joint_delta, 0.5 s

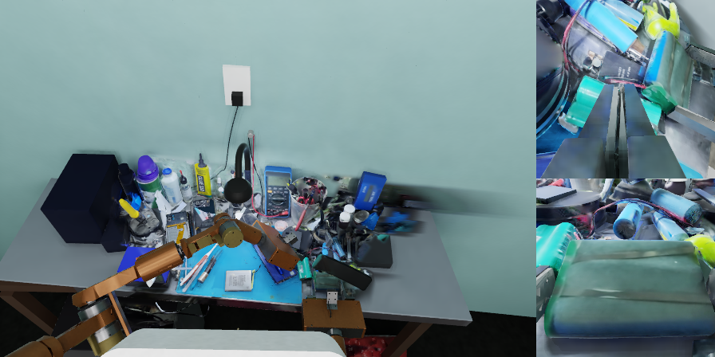R joints 102 -94 -115 -95 -64 43 73, 437 -209 22, 97 -2 -23, -2 -100 0, 73. L joints 27 100 -45 -61 -58 53 2, 502 -128 65, 5 -75 -67, -85 -38 37, 0. Camera -15 -23 960, 68 -1 -73, 1 -100 2

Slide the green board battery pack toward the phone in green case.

R458526501446514500492487 L499497500499505501494500
